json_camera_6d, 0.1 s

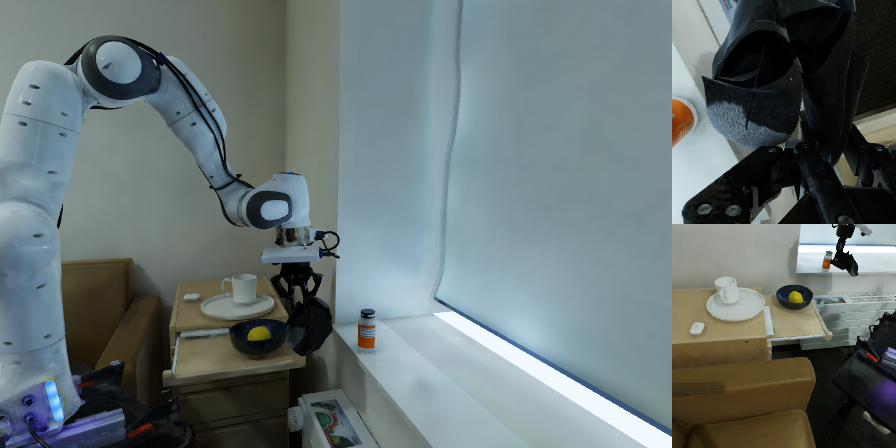R -94 217 1056, 7 99 16, -99 5 13, 24. Camera 547, -1 -99 -13
{"arm": {"position": [-0.094, 0.217, 1.056], "rotation": [-0.125, 0.163, -0.979, -0.990, 0.045, 0.134], "gripper": 0.024}}

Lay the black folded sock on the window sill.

{"arm": {"position": [-0.060, 0.221, 1.042], "rotation": [-0.117, 0.159, -0.980, -0.991, 0.041, 0.125], "gripper": 0.000}}
